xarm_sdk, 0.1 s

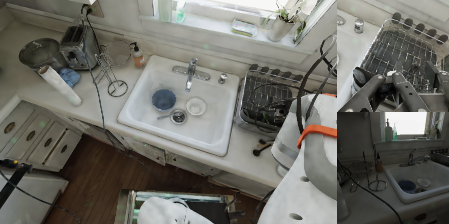R 399 -393 306, 81 -17 -57, 0 -96 28, 40. Camera 97 35 815, 45 2 -89, 4 -100 0
arm.set_servo_cartesian([398.9, -392.6, 305.7, 153.4, -50.6, 21.4])
arm.set_gripper_position(384)

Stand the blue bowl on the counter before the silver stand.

arm.set_servo_cartesian([422.7, -309.2, 285.9, 152.6, -38.1, 38.0])
arm.set_gripper_position(382)
